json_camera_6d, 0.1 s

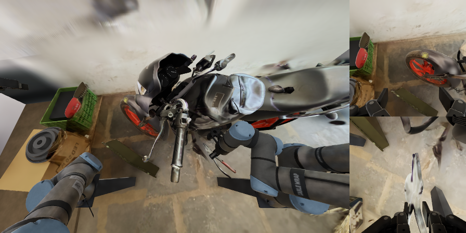R 234 232 696, -9 59 80, 83 -40 39, 28. L -601 -109 440, 0 -7 100, 100 -2 0, 87. Camera 1567, -2 -44 -90
{"right": {"position": [0.234, 0.232, 0.696], "rotation": [-0.555, -0.700, 0.449, 0.827, -0.405, 0.391], "gripper": 0.028}, "left": {"position": [-0.601, -0.109, 0.440], "rotation": [-0.022, -0.997, -0.068, 1.000, -0.022, 0.002], "gripper": 0.087}}

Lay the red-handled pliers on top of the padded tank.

{"right": {"position": [0.260, 0.137, 0.593], "rotation": [-0.411, -0.800, 0.436, 0.902, -0.288, 0.323], "gripper": 0.000}, "left": {"position": [-0.601, -0.109, 0.440], "rotation": [-0.022, -0.997, -0.068, 1.000, -0.022, 0.002], "gripper": 0.088}}
